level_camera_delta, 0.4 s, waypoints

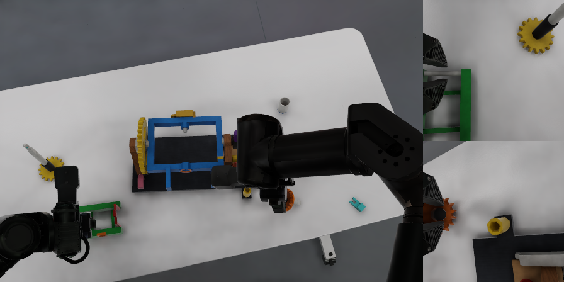R 176 1058 261, 27 96 -2, 7 0 100, 22. L -329 1070 202, -20 95 23, 98 17 13, 17. Camera 1099, 0 93 37, 100 0 0

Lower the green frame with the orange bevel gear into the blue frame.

R500500501501499499483 L499501500500500500483
